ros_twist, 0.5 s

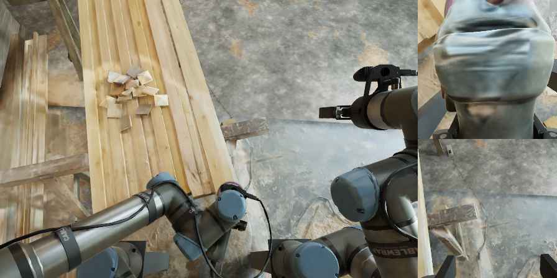R 372 -370 436, 50 0 -87, -1 -100 -1, 88. L 133 -62 102, 0 0 -100, -34 -94 0, 65. Camera 26 -23 1014, 43 1 -90, -1 -100 -2

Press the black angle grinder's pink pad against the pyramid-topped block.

right_twist: {linear: {x: 0.000, y: 0.000, z: 0.000}, angular: {x: 0.00, y: 0.00, z: 0.00}}
right_gripper: {position: 0.088}
left_twist: {linear: {x: 0.000, y: 0.000, z: -0.013}, angular: {x: 0.00, y: 0.00, z: 0.00}}
left_gripper: {position: 0.025}
